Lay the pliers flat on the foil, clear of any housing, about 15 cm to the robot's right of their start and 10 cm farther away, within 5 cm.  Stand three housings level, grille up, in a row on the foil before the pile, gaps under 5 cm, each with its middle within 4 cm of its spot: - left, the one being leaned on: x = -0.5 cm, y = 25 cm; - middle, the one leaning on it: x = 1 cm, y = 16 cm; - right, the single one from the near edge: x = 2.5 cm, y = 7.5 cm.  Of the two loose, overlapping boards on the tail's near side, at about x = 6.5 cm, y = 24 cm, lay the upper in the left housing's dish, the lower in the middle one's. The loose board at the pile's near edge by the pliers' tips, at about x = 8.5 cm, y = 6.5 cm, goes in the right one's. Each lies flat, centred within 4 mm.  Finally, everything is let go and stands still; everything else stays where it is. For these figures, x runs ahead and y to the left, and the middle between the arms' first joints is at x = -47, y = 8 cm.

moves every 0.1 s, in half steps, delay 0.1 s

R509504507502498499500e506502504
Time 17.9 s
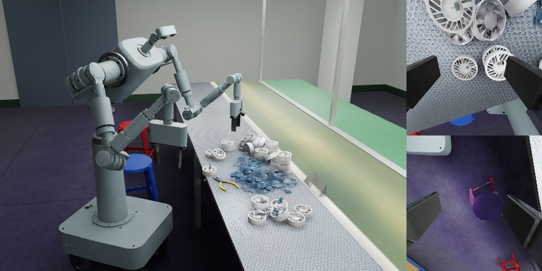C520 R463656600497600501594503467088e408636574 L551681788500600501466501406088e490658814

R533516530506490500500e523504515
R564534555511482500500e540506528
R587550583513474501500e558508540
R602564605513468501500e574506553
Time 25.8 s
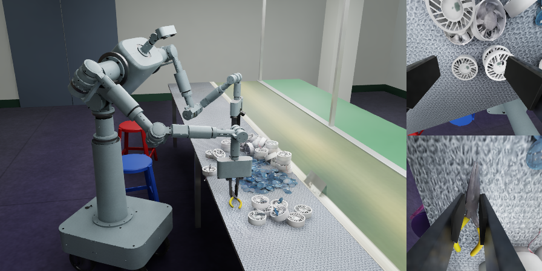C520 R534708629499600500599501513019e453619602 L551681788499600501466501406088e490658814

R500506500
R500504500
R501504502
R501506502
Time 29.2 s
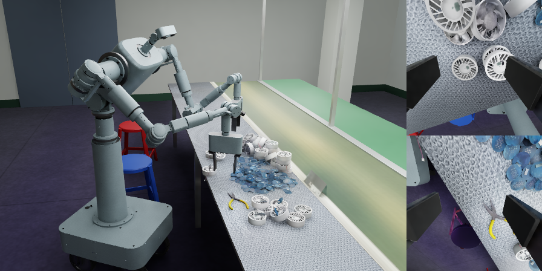C520 R525689653499600499595500467088e453623607 L551681788499600501466501406088e490658814

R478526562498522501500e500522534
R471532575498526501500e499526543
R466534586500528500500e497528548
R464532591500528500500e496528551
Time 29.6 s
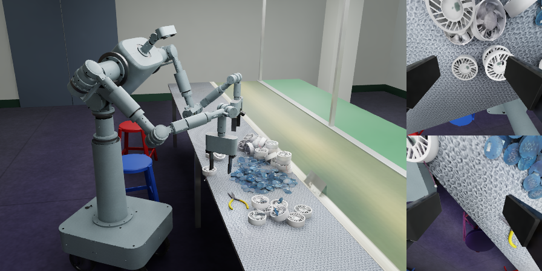C520 R519695668499600498585500448088e453627615 L551681788499600501466501406088e490658814

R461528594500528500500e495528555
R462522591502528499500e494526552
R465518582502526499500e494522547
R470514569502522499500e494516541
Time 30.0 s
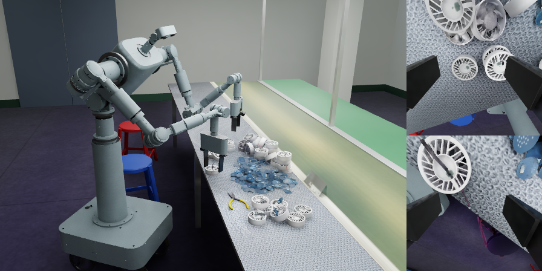C520 R511701687499600499572500430088e452632625 L551681788499600501466501406088e490658814

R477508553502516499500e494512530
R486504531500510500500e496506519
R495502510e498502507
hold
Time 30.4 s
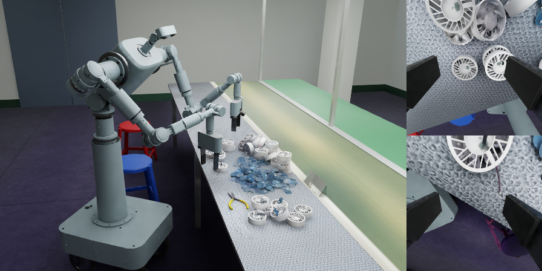C520 R508702695500600500566500425088e452634631 L551681788499600501466501406088e490658814

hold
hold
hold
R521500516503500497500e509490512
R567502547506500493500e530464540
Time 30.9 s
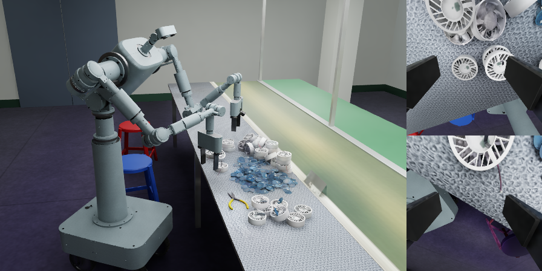C520 R509702695500600500565500424088e453633632 L551681788499600501466501406088e490658814

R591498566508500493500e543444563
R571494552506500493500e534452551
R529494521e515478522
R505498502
